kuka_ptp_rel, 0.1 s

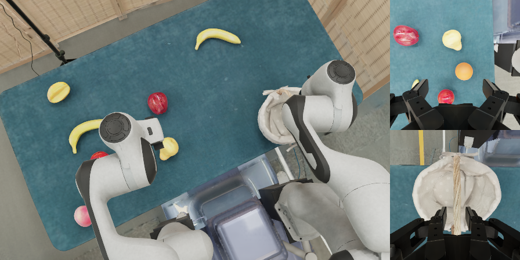R joints -22 -38 12 -162 9 124 109, 319 -305 233, 0 0 -100, -15 99 0, 31. L joints 0 -40 -1 -153 -1 113 44, 335 244 305, 0 -1 -100, -100 -1 0, 85. Camera 150 127 1332, 18 -6 -98, -31 -95 0

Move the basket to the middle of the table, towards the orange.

R: PTP_REL {A1 0.02, A2 0.05, A3 0.11, A4 0.13, A5 -0.01, A6 -0.11, A7 0.13}
R: GRIP(0.5)
